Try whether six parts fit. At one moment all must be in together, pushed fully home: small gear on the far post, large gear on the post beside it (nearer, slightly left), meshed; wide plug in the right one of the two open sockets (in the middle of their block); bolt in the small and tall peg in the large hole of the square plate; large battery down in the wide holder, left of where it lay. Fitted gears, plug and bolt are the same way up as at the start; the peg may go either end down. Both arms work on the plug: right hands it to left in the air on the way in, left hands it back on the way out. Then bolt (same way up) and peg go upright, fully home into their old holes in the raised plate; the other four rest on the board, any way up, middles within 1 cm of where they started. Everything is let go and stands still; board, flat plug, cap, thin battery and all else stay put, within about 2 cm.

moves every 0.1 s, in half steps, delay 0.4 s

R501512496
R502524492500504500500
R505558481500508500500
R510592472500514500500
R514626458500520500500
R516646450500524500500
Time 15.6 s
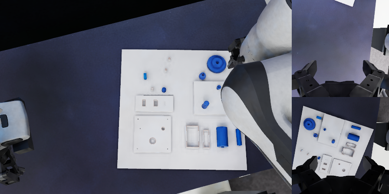C573 R553673308500600499527499404085e587588196 L433674272502600497530497405085e467587161

R517654445502526501500
R517654445502526501500
R516652448496526499500
R512610462498520499500
R502564478496514501500e361500501
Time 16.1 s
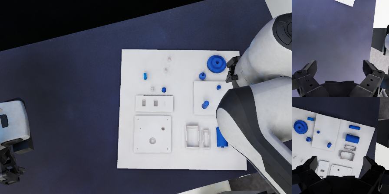C573 R554690303500600499519499402085e587587196 L433674272502600497530497405085e467587161

R507582481498516501500e198560476
R509560490502510501500e178594441
R524590482503514497500e141644440
R533618472504516495500e134694442
R538630469504516495500e185676468
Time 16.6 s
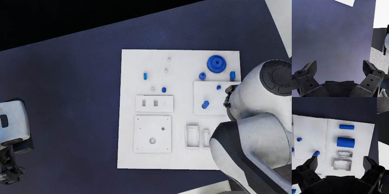C573 R556711295499600499508499400085e581586198 L433674272502600497530497405085e467587161

R541638470504514493500e235652498
R546628475505512491500e288626517
R546610482502508492500e340598531
R541578486500506494500e393568529
R531540494
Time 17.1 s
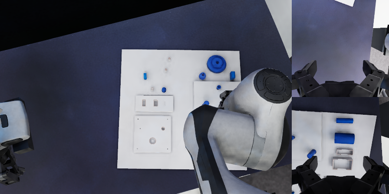C573 R553719293497600499502499400085e549594194 L433674272502600497530497405085e467587161

R509510505
R495498509
R494498507
R495498505
R499498504
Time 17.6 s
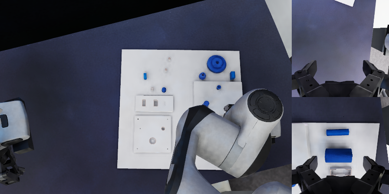C573 R559734289501600499497499400085e526606198 L433674272502600497530497405085e467587161

R503498503
R505498504
R503498503
R504500501
hold
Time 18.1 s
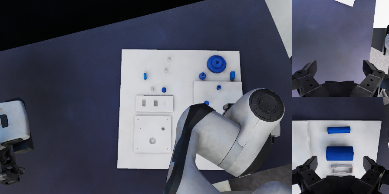C573 R558734290499600499498499400085e525607198 L433674272502600497530497405085e467587161

hold
hold
hold
R499514498
R499526498
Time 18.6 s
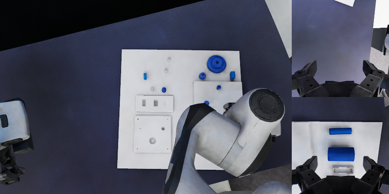C573 R559734291500600500498500400085e524609197 L433674272502600497530497405085e467587161

R499532498
R498532499
R495522503
R491512502
R489506503
R487504501
R490504499
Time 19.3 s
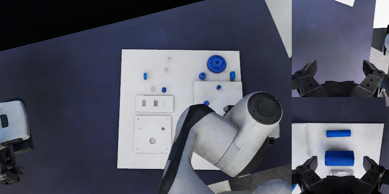C573 R560738290501600500498500400085e521610200 L433674272502600497530497405085e467587161

R490504499
R488504497
R487504494
R489504493
R493502494
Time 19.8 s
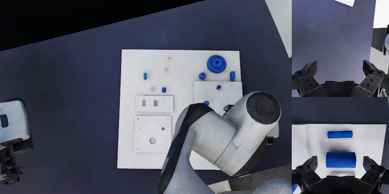C573 R560739291502600501498501400085e520610201 L433674272502600497530497405085e467587161

hold
hold
R505498504
R505496504
R505498504
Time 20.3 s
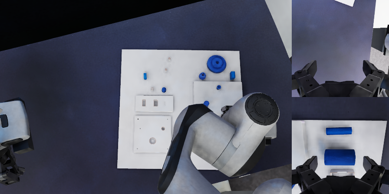C573 R558740290500600500498500400085e522607203 L433674272502600497530497405085e467587161

R503498503
hold
hold
hold
hold
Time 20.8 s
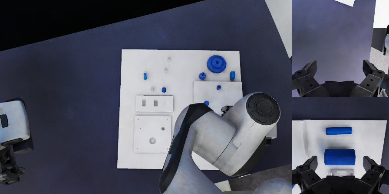C573 R558739290499600500498500400085e522607204 L433674272502600497530497405085e467587161

hold
R502500501501500498460
R502500501501500498460
R502500501501500498460
R502500501501500498460
R502500501501500498460
R502500501501500498460
R502500501501500498460
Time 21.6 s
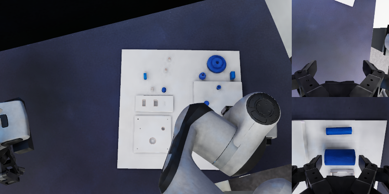C573 R558739290499600500498500400062e522607204 L433674272502600497530497405085e467587161

hold
hold
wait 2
R502488501
R500478500
R482454499
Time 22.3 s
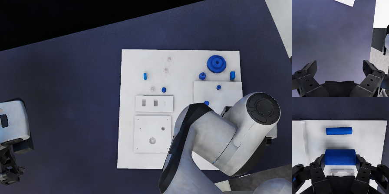C573 R558739290500600500498500400055e522607204 L433674272502600497530497405085e467587161

R464432496
R427434495
R396446492
R390466493
R396480494
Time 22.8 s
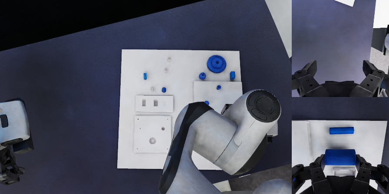C573 R556735292500600500498500400055e524608199 L433674272502600497530497405085e467587161

R434504499
R469526498
R494534498
R503534503498506499490
R498522506499506504490
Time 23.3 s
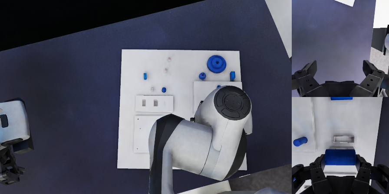C573 R536728291499600502499502400055e530611186 L433674272502600497530497405085e467587161

R493512504498504506490
R489506503500502508490
R487504503500502508490
R487504501500502508490
R487504501500502508490
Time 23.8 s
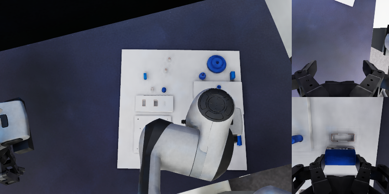C573 R537733291504600500498500400055e527613187 L433674272502600497530497405085e467587161

R490504499498500506490
R491504495
R493504494
R495504496
R497502497
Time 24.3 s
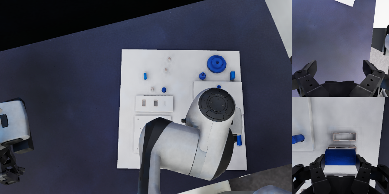C573 R537733292503600501497501400055e527613188 L433674272502600497530497405085e467587161

hold
hold
hold
R501498502
R504498501
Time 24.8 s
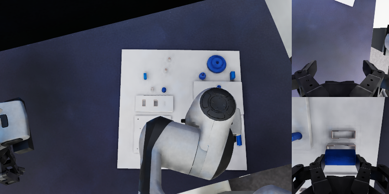C573 R536734291500600500498500400055e527610190 L433674272502600497530497405085e467587161

R504498501
R504498501
R504498501
R504498501
R504498501
R504498501
R504498501
R504498501
R504498501
R503500503
R505502504
R505504504
R503506503
R504506501
R504506501
R504506501
R504506501
R504506501
R504506501
R503504503
R501502504
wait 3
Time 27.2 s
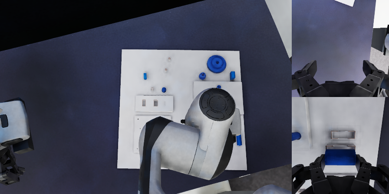C573 R536734291501600500498500400055e527610191 L433674272502600497530497405085e467587161

R496498501
R496498499
R496498499
hold
hold
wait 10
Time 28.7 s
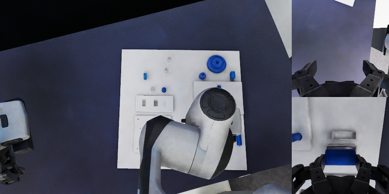C573 R536734291501600500498500400055e526611191 L433674272502600497530497405085e467587161

R504500499
R505506497
R505510495
R503514497
R502520501
R503524505
R504524509
R503522513
R502520515
R501518513
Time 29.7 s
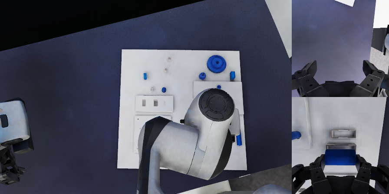C573 R535736290501600500498500400055e526611191 L433674272502600497530497405085e467587161

R499518510
R499518510
R499518510
R499514510
R499510510
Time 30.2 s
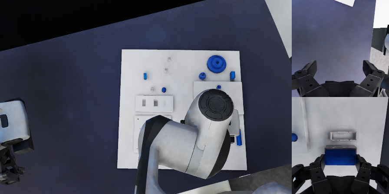C573 R536738291501600499497499400055e524612193 L433674272502600497530497405085e467587161

R499508510
R499508510
R499508510
R500508508
R500508506
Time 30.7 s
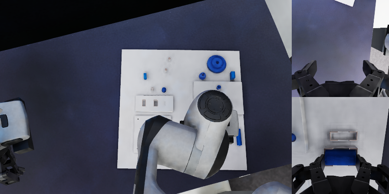C573 R536739291501600499497499400055e523612194 L433674272502600497530497405085e467587161

R500508506
R501504504502500501530
R502500501502500501530
R502500501502500501530
R502500501502500501524
R500500500502500501511
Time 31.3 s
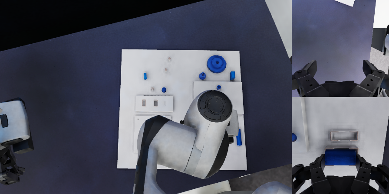C573 R536739291501600499498499400055e523612194 L433674272502600497530497405085e467587161

R501500498
R501490498
R499480496
R504460501
R509446506
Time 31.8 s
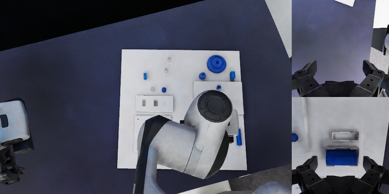C573 R536739292501600500498501400085e523612193 L433674272502600497530497405085e467587161

R531442539
R549446571494502498500
R561456597493502496500
R564462615492502498500
R550488599492502498461
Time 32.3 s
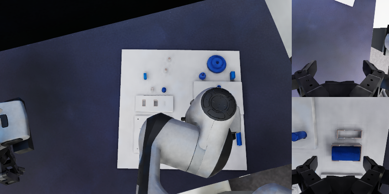C573 R536733295499600503499503400085e524611195 L433674272502600497530497405085e467587161

R536512574492500500461
R515538535490498499462
R498556508490496499477
R486552496493498502492
R482542497
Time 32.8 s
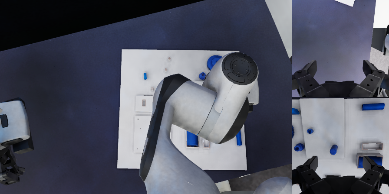C573 R546727312500600504497504400076e518610207 L433674272502600497530497405085e467587161

R484524500
R486510505498500506500
R488504507498500508500
R488502507498500508500
R488502505498500508500
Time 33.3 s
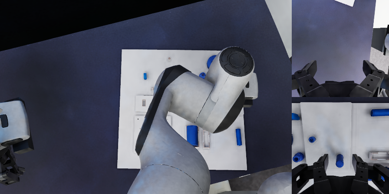C573 R549735314503600501498501400046e513612217 L433674272502600497530497405085e467587161

R486502505498500508500
R487502503498500508500
R489502501
R494502498
hold
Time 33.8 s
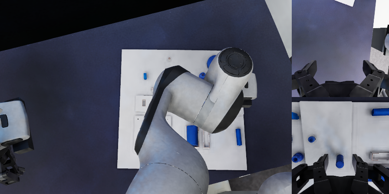C573 R548735314503600501498501400046e513612218 L433674272502600497530497405085e467587161

hold
hold
R505500497
R504500499
R504500499
